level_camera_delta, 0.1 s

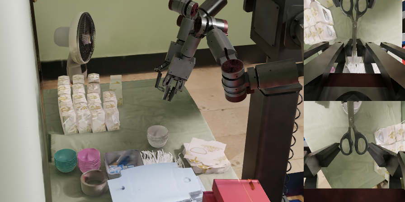R 58 998 1850, -30 92 -24, -95 -29 8, 69. L 64 976 1752, -31 93 17, 95 32 -4, 8. Camera 1149, 0 49 87, 100 0 0

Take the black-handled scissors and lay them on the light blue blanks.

R500500500500500500491 L500500500500500500492
